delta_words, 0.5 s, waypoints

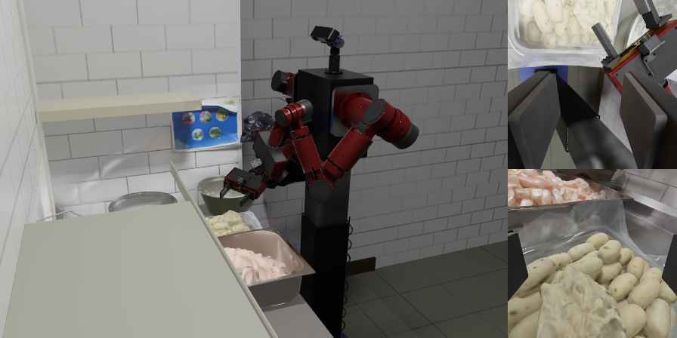R -82 727 1673, -47 25 -84, -88 -20 43, 78. L 29 595 1578, -23 86 46, -40 -51 76, 36. Camera 891, 0 34 94, 100 0 0

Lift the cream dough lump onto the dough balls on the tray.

R left 24 up 72 away 55 tipnear 23 cw 8 tipright 18 open 1 L right 0 close 1
